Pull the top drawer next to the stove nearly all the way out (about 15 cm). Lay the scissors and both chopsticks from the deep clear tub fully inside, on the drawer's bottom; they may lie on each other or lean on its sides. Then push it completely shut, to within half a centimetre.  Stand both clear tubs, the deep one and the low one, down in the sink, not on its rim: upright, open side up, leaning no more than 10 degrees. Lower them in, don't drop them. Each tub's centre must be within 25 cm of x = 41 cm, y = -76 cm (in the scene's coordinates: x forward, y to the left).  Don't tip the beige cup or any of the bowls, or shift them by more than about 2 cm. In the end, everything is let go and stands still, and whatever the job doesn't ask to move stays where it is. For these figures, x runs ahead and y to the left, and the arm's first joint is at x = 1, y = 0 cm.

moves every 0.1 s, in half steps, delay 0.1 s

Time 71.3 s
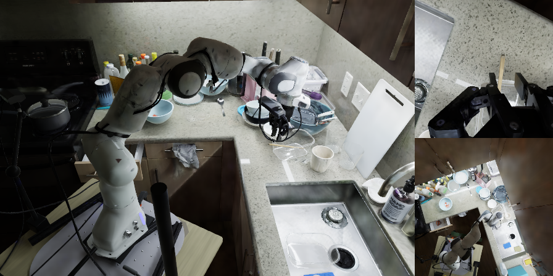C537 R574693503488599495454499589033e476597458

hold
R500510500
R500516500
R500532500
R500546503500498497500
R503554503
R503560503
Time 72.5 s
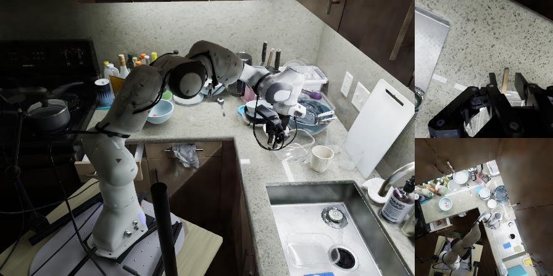C537 R571703502487599495455499589033e476598458

R516512507501498496467
R516512507501498496471
R511512505501498499481
R509510503500498500491
R507508504500498500495
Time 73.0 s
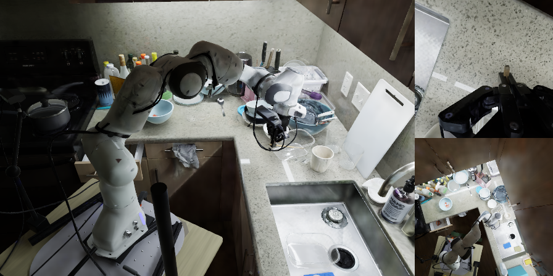C537 R572704502488599495455499589006e476597458

R506498503500498500495
R504490501500498500495
R497466497
R490442493
R480406489
R470372482
R460356475
R454356472
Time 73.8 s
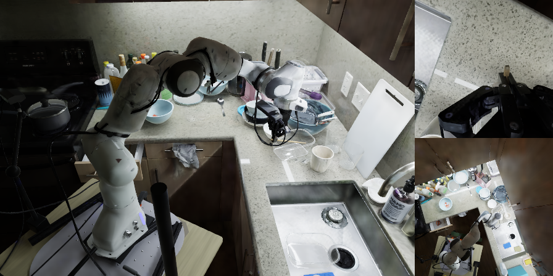C537 R572695503490599496454499589006e474595457

R457382472
R460412472
R466446475496500504495
R471470478496500504495
R473482479494502506495
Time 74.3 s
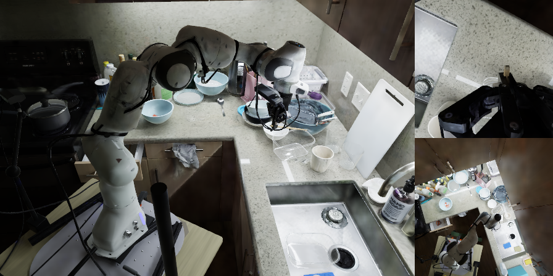C537 R570678502491600497453498588006e469588453

R473486479494502506495
R474484481496502504495
R477482481496502504495
R479482485
R483484489
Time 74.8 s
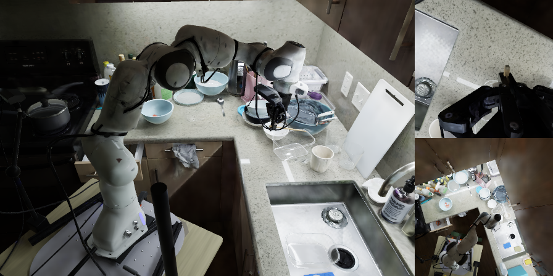C537 R568678500490599496453499588006e468587453

R489490495
R494498497
hold
R501504501
R504504501
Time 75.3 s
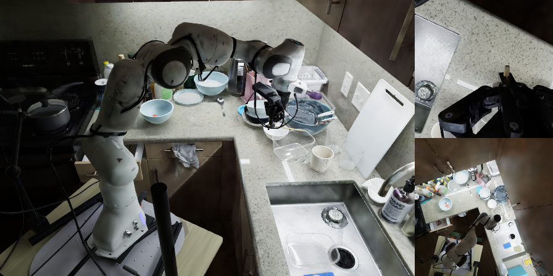C537 R566676499488599495454499589006e466586452

R506502503
R506502503
R506502503
R506502503
R506502503
R506502503
R506502503
R506502503
R506502503
R506502503
R506502503
R506502503
R490500502500494500495
R475500498500488500495
R435498493499474501495
R396496483499462501495
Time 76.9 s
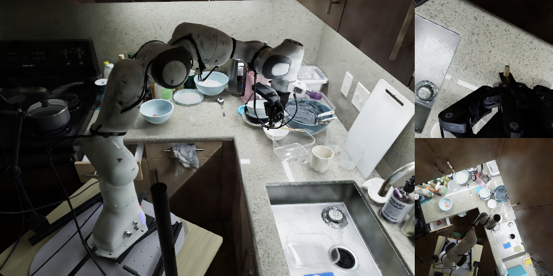C537 R565676499489599494452500588006e465585452

R350490474500446503495
R314484468501436504495
R293482461503430506495
R283482457504428504495
R281488458501430504495
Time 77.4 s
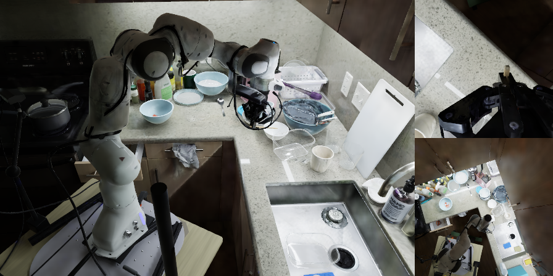C537 R542676497490599487427501569006e452576446

R283492460499432504495
R287498475494440506495
R295504488490446507495
R301508502485454507495
R305512509478460509495
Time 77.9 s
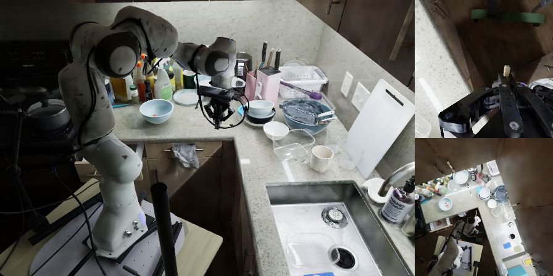C537 R506675497492597479408500538006e432567433

R309512513472466509495
R315510516469472509495
R318510513470474508495
R321508510470476508495
R318510504475480509495
